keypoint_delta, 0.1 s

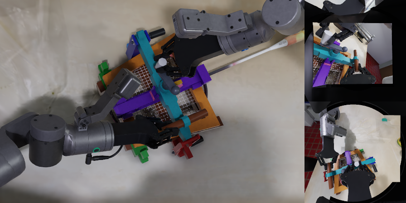R 143 674 245, -70 71 -13, -18 0 98, 18. L 173 711 118, 95 28 16, 31 -69 -65, 17. Camera 848, 18 96 23, 98 -18 0

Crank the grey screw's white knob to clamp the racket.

R505502503498500511502500486 L500500500495510510505490490
